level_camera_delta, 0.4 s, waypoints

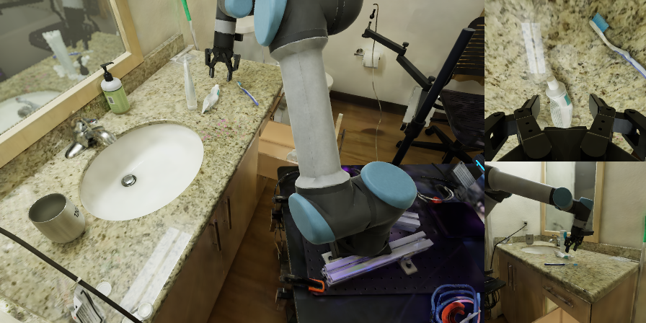R -85 546 950, -14 94 -32, 93 1 -37, 62. Camera 618, 0 74 67, 100 0 0

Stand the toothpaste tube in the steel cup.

R476548473500488499499
